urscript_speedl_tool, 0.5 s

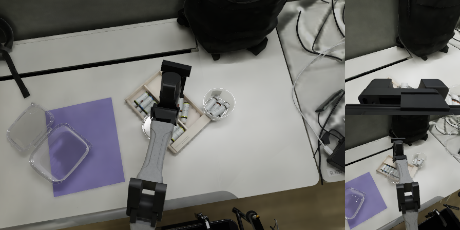R 8 995 412, 16 52 84, 97 5 -22, 20. Camera 1089, 0 96 28, 100 0 0

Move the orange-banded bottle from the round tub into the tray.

speedl(in_tool([-0.057, -0.086, 0.050, 0.15, -0.03, -0.16]), a=5)
rq_move(208)
